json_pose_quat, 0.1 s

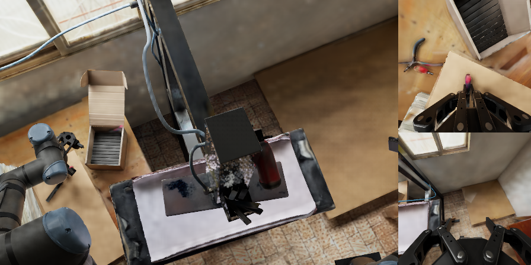R 376 -540 563, 47 -3 -88, -1 -100 2, 88. L 575 528 109, -18 6 -98, -67 -74 8, 14. Camera 145 83 1587, 32 -6 -95, -18 -98 0
{"right": {"position": [0.376, -0.540, 0.563], "rotation": [0.012, 0.970, -0.003, 0.243], "gripper": 0.088}, "left": {"position": [0.575, 0.528, 0.109], "rotation": [0.004, 0.928, -0.359, -0.097], "gripper": 0.014}}

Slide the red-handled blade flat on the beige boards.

{"left": {"position": [0.585, 0.538, 0.107], "rotation": [0.009, 0.946, -0.310, -0.097], "gripper": 0.000}}
